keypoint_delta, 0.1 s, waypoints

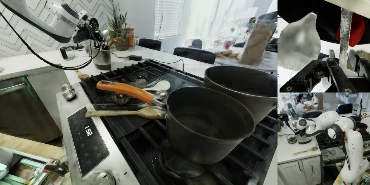R -276 134 914, 51 63 59, -84 23 49, 31. Camera 311, -2 55 83, 100 3 0

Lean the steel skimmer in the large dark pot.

R501499503495502503501499498
